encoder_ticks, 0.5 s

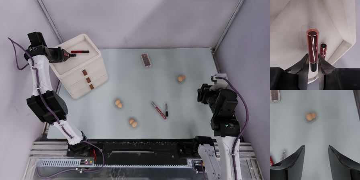R joints -4 31 43 -31 -5 -2, 240 -312 253, 95 1 -31, 1 -100 0, 42. L joints 22 105 110 -55 13 -74, 459 415 269, 67 2 -74, 74 1 67, 14. Camera -175 7 949, 51 3 -86, 1 -100 -2
2002,2401,2542,1693,1992,2030,42,2296,3243,3295,1422,2192,1206,14

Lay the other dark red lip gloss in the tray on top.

2002,2401,2542,1693,1992,2030,42,2296,3289,3452,1309,2199,1208,27
